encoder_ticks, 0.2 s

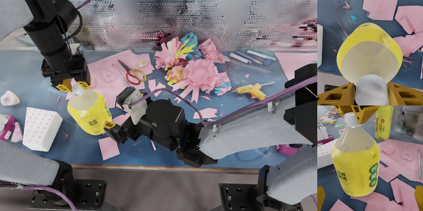R joints 68 93 32 49 12 2, 194 122 155, 55 81 -21, 83 -56 2, 92. L joints -5 84 82 -86 0 -19, 246 247 200, 3 0 -100, 23 -97 1, 31. Camera -83 -3 566, 59 4 -81, 3 -100 -2
2824,3111,2412,2608,2188,2068,92,1988,3006,2978,1072,2047,1834,31

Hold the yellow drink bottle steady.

2863,3217,2467,2773,2240,2052,93,1991,3015,2973,1063,2050,1843,0
